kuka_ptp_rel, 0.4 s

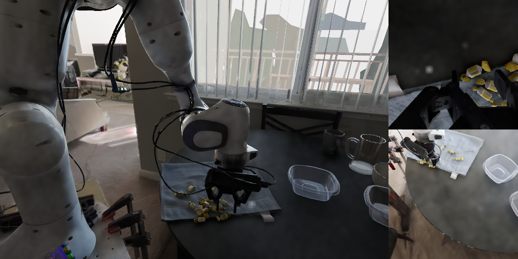R joints 6 18 -18 -145 17 161 -73, 439 -119 56, 0 -1 -100, -73 69 -1, 50. Camera 55 -508 557, 51 76 -40, 83 -55 0

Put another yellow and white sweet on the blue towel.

PTP_REL {A1 7.53, A2 2.21, A3 -5.93, A4 0.65, A5 8.56, A6 0.17, A7 33.29}
GRIP(27.3)
